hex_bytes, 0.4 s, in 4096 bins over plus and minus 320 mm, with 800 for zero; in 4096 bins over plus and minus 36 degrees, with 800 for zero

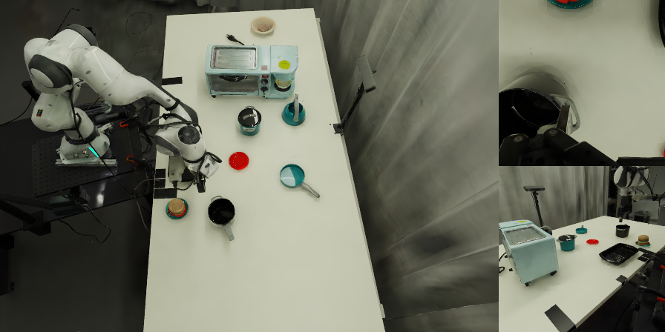R -200 1240 559, 0 100 -2, -10 2 99, 88. Camera 1403, -1 89 45, 100 1 0

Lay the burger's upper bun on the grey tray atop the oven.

A8C6F48367D381784C000
